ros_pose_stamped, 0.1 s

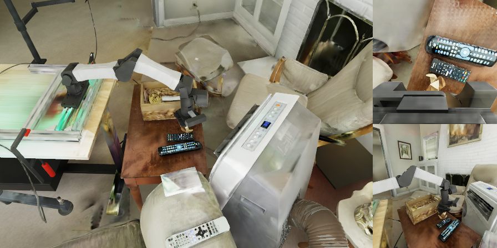R 517 -49 67, 6 -7 -100, -89 -45 -2, 53. Camera 543 -869 943, -1 67 -74, 100 2 0
pose: {position: {x: 0.5169, y: -0.0491, z: 0.0666}, orientation: {x: 0.852, y: -0.522, z: 0.045, w: 0.015}}
gripper: {position: 0.0527}

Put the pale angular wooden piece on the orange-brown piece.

pose: {position: {x: 0.5181, y: -0.0485, z: 0.0872}, orientation: {x: 0.851, y: -0.522, z: 0.052, w: 0.011}}
gripper: {position: 0.0558}
